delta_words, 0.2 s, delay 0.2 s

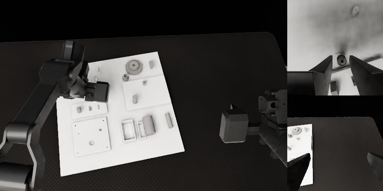R 241 490 204, -4 64 76, 100 0 5, 86. L -192 746 356, 2 97 24, 99 0 -12, 26. Camera 778, 1 90 43, 100 -1 0

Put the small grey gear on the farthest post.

R right 0 open 1 L right 7 up 28 away 5 tipaway 1 cw 1 close 1
